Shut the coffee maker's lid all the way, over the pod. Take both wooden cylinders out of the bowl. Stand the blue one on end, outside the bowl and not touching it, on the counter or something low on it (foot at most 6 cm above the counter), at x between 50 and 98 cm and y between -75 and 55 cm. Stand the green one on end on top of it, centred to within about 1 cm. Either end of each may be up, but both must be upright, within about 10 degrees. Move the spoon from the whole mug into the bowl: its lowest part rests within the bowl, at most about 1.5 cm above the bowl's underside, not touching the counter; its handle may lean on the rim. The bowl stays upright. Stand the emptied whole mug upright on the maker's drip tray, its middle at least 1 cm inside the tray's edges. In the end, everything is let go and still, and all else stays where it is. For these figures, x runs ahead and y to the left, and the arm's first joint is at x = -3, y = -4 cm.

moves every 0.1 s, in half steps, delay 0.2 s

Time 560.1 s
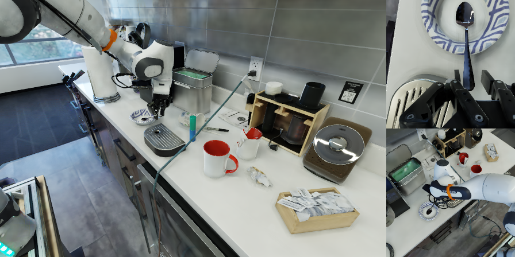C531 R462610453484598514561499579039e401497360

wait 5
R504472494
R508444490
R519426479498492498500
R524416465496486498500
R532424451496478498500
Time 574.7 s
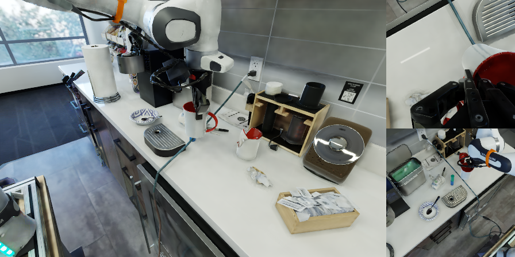C531 R508576390499600507477493597006e400490339

R418520542500480498494
R420522544500480496494
R422524545500478496494
R424526545502478496494
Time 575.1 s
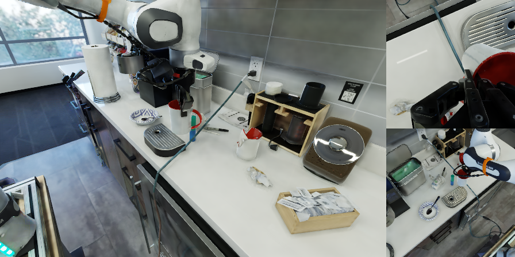C531 R493578398497600505468494595006e392486339

R428530541502478496494
R434530537502480496494
R453524526502484496494
R463524520502486496494
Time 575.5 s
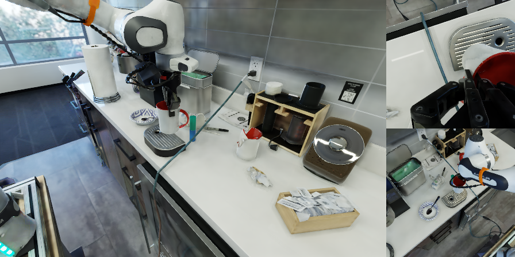C531 R482582405497600505460494592006e387485339

R473522515502488496494
R479520513502488498494
R485520511502488498494
R490518510502490498494
